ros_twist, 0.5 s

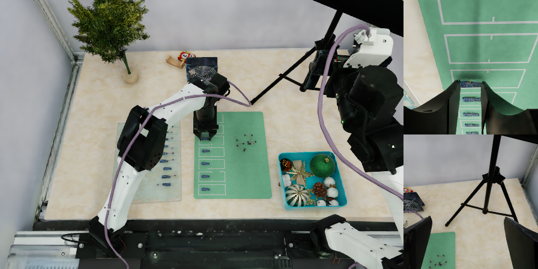R 315 -265 424, 99 -7 -11, -8 -100 -4, 86. L 361 27 24, 12 0 -99, -1 -100 0, 27. Camera -155 16 959, 49 2 -87, 0 -100 -2

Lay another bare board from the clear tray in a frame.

right_twist: {linear: {x: 0.000, y: 0.000, z: 0.000}, angular: {x: 0.00, y: 0.00, z: 0.00}}
right_gripper: {position: 0.086}
left_twist: {linear: {x: 0.000, y: -0.001, z: -0.010}, angular: {x: 0.00, y: 0.00, z: 0.00}}
left_gripper: {position: 0.020}
